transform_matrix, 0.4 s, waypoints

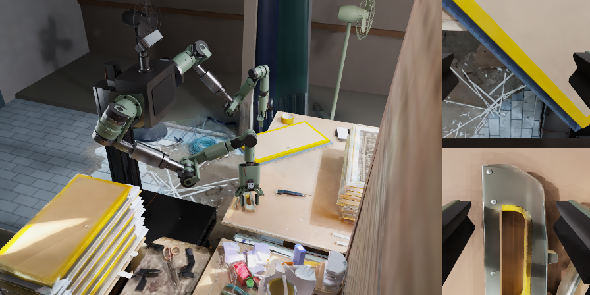R 524 -156 24, 12 -28 -95, -91 -42 1, 58. L 420 454 103, 2 1 -100, 3 -100 -1, 75. Camera 863 -1476 1272, -28 78 -56, 94 34 0
right matrix: 0.398 -0.909 0.121 0.524 -0.865 -0.416 -0.281 -0.156 0.306 0.007 -0.952 0.024; gripper: 0.058
left matrix: 0.999 0.031 0.021 0.420 0.031 -0.999 0.007 0.454 0.021 -0.007 -1.000 0.103; gripper: 0.075

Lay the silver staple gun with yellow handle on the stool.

right matrix: 0.398 -0.910 0.120 0.524 -0.865 -0.415 -0.281 -0.156 0.306 0.008 -0.952 0.024; gripper: 0.026
left matrix: 0.999 0.031 0.021 0.420 0.031 -1.000 0.008 0.454 0.021 -0.007 -1.000 0.103
